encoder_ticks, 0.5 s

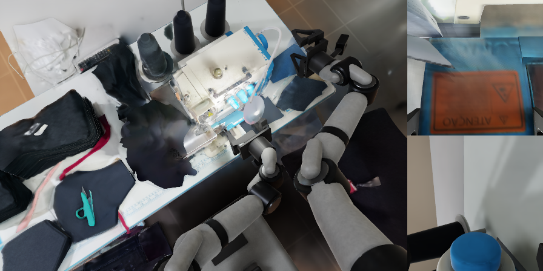R joints -33 2 84 -63 35 67 -3, 529 -515 121, 91 -4 -41, -41 -1 -91, 86. L joints -40 -21 -103 -60 -99 25 -78, 430 -242 75, 88 -1 -47, 0 100 0, 76. Camera 320 -45 842, 18 -12 -98, -56 -83 0
1671,2068,3005,1327,2446,2814,2009,86,1590,1807,879,1361,918,2327,1155,76

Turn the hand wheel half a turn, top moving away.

1697,2129,3011,1350,2477,2870,1958,88,1567,1814,921,1355,957,2287,1182,73
